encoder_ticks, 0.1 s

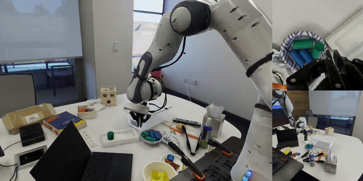R joints 16 43 -13 -117 14 161 54, 589 11 118, 4 -4 -100, 88 48 2, 12. Camera -87 588 664, 73 -59 -34, -61 -79 3
2230,2535,1902,721,2208,3879,2658,12

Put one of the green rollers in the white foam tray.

2205,2522,1904,720,2227,3846,2684,53
